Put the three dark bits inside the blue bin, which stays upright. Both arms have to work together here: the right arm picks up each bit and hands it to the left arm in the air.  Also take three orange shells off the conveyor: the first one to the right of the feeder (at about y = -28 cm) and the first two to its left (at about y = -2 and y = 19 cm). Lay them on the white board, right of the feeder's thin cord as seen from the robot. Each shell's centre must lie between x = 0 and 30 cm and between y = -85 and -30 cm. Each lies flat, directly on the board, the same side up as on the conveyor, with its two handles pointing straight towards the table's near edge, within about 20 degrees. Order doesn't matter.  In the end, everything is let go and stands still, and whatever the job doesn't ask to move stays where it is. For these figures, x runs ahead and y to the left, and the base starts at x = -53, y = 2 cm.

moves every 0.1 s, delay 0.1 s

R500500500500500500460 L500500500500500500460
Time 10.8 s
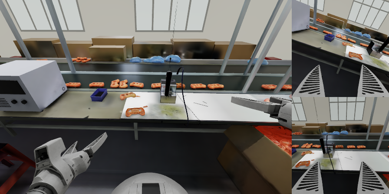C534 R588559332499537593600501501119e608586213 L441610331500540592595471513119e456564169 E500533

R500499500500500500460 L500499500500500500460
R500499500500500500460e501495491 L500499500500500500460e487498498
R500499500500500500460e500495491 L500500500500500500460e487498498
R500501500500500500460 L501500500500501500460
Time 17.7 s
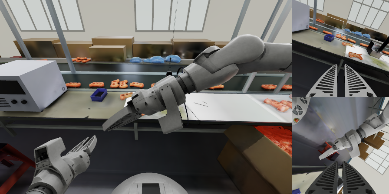C534 R468572311415551490464429439013e620531296 L441610331500540592595471512020e453564169 E500533

R558577507512488477500e496482504
R566572512512489476500e497481503
R573565516510489476500e497481503
R578556519509490477500e498481501
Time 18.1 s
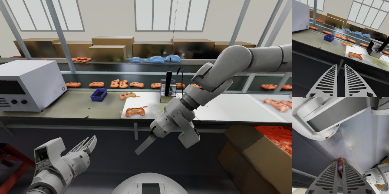C534 R495610314442581488457457420013e618524298 L441610331500540592595471512020e453564169 E500533

R582548522508492477500e499482500
R581538523507494478500e499483499
R579529523507495479500e499484499
R574520522506496481500e499485498
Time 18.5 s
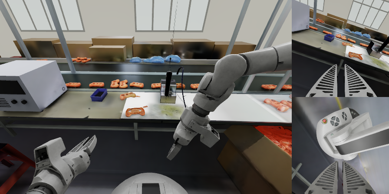C534 R525628321468595492456478413013e618519298 L441610331500540592595471512020e453564169 E500533

R567513520505497483500e499487498
R557508518504497486500e500489498
R546504515503498489500e500491498
R534501511502499492500e500493499
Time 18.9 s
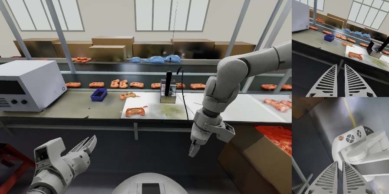C534 R552636328492600498458495409013e618514297 L441610331500540592595471512020e453564169 E500533

R520500507501500495500e500495499
R508499503e500497500
R503499501
R502500500
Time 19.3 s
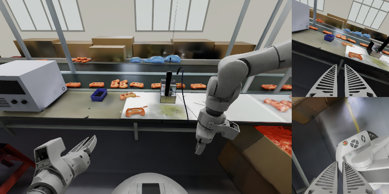C534 R561636331500600500458500409013e617512297 L441610331500540592595471512020e452564169 E500533

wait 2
L506498503501501499500e498503501
L521494513504505497500e491512506
L543488525508510494500e480524514
L564481535512515491500e470535523
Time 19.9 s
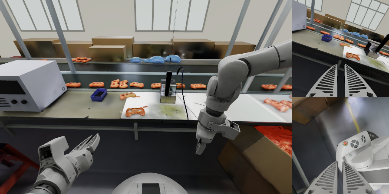C534 R561636331500600500458500409013e618512297 L447609335505536593594468507020e449567171 E500533

L580475538515519490500e462543534
L590471537517523490500e455546545
L595470531517526492500e450546558
L593473524516527495500e447541569
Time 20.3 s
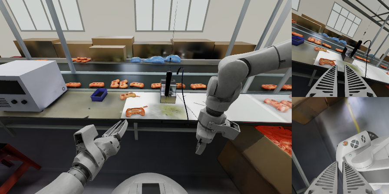C534 R561636331500600500458500409013e618512297 L479600348535515593586457474020e435582185 E500533

L585480518515526498500e446531578
L570491514513525502500e446520583
L552501515512522505500e449507584
L533508519511519508500e453495582
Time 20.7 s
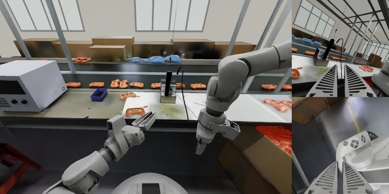C534 R561636331500600500458500409013e618512297 L511595355565498576569462439020e414593214 E500533

L513513524509515510500e458484576
L497514529508510512500e464476566
L485513532507507512500e470472555
L479509531506504510500e477473543
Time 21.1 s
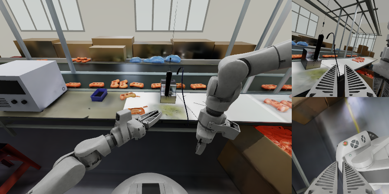C534 R561636331500600500458500409013e618512297 L516601363579500562560477423020e399588241 E500533

L479505527505502508500e484478530
L486502516503501505500e491486518
L494500507e496493508
hold
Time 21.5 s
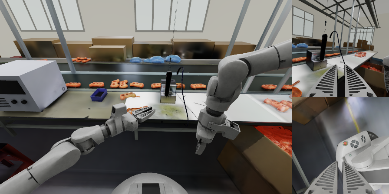C534 R561636331500600500458500409013e618512297 L509603372580504560560487421020e393580252 E500533

hold
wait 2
L503500499e500500502
L507499498499502499500e500499506
L513498497499505499500e500496513
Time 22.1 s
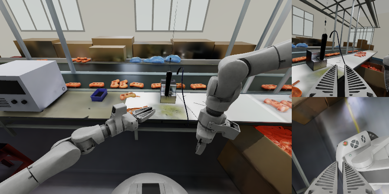C534 R561636331500600500458500409013e618512297 L510603372580504559559487421020e392580254 E500533

L519498497498507500500e499493520
L522496497498508501500e498490525
L523497496497509502500e498486529
L521500496496510503500e497481532
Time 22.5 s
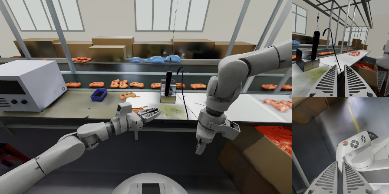C534 R561636331500600500458500409013e618512297 L517603370585505552552484416020e392578260 E500533

L517501496496510504500e497477534
L512502498496510505500e496472534
L505504500495509506500e496468534
L496505505494507507500e495464531
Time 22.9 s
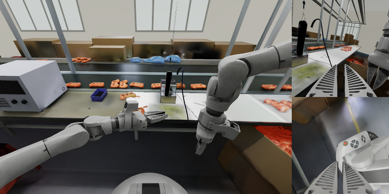C534 R561636331500600500458500409013e618512297 L526606365592514536539477411020e391568274 E500533

L487504508494505508500e495460527
L479503512493504508500e494458523
L470500516493502508500e494457518
L463496521493499508500e493456513
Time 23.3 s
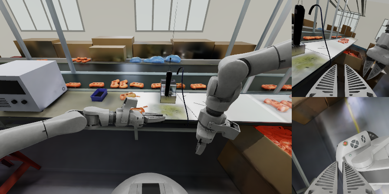C534 R561636331500600500458500409013e618512297 L521611365593527527534469411020e389554284 E500533

L458491523493497506500e493457508
L455486524494495505500e493459503
L453482525494494504500e493461498
L453478524494493502500e493464495
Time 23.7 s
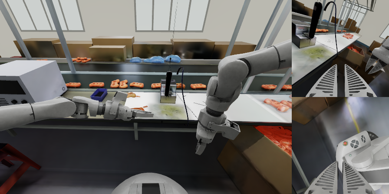C534 R562636331500600500458500409013e618512297 L505610371589537526541461417020e387538286 E500533

L454475524495492501500e493468492
L457472522496492499500e493472489
L461473518496492498500e494477489
L466474515497493498500e494480488
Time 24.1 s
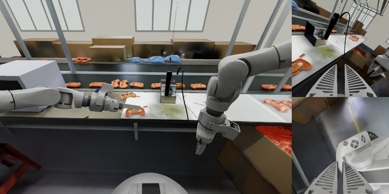C534 R562636331500600500458500409013e618512297 L488603378586539532549453426020e384527284 E500533

L472475512498494498500e495484489
L478480510498495497500e496488491
L484485507498496498500e497492493
L491490504e498495495
